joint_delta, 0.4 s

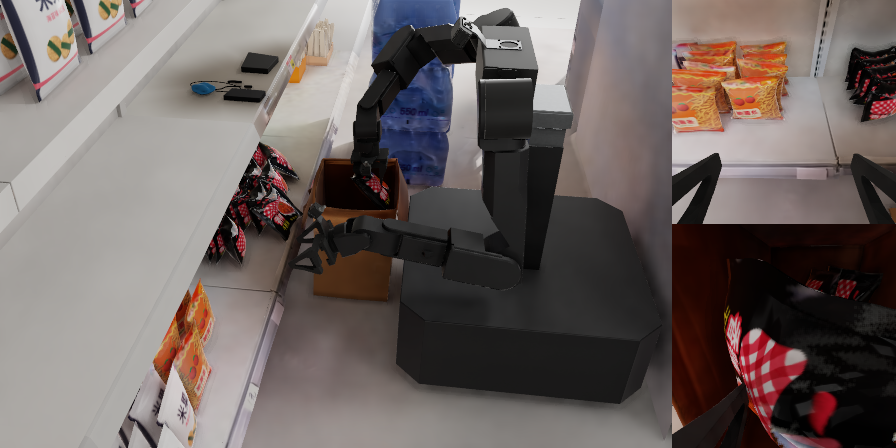R joints -59 45 98 -102 -56 26 66, 301 -185 318, -11 2 -99, 99 0 -11, 48. L joints -5 -4 2 104 4 -1 -33, 437 232 363, 91 1 -41, 0 -100 -1, 100. Camera 155 1563 1371, 12 -82 -56, -99 -14 0

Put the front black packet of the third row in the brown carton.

R556453523602572507428496 L500499501503501499496499
